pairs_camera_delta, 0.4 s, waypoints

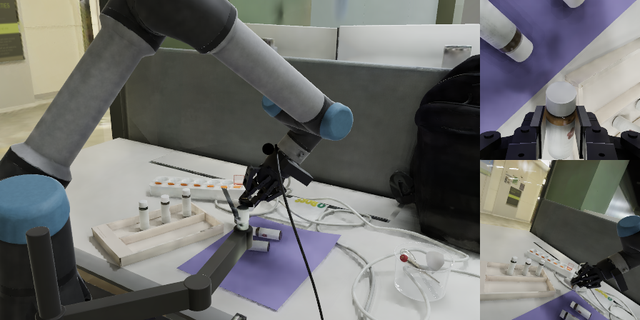R 23 104 1173, -63 75 21, -71 -44 -55, 21. Camera 566, 0 -94 -33

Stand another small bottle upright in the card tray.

position x=-67 y=+3 z=-22 rotation rx=-22.4 ry=+21.0 rz=+12.2 grip=-21
